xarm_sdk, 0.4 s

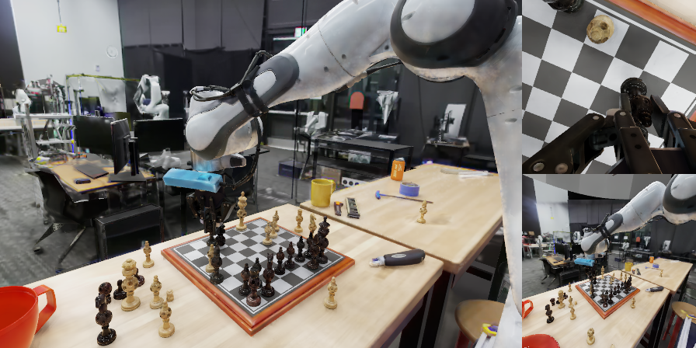R 621 103 93, -1 -3 -100, 91 41 -2, 21. Camera 38 477 419, 71 -66 -25, -67 -74 4
arm.set_servo_cartesian([620.8, 103.0, 93.3, -178.9, 1.1, 114.2])
arm.set_gripper_position(215)

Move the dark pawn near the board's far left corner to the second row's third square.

arm.set_servo_cartesian([541.8, 83.9, 98.7, -179.5, 0.1, 114.5])
arm.set_gripper_position(4)
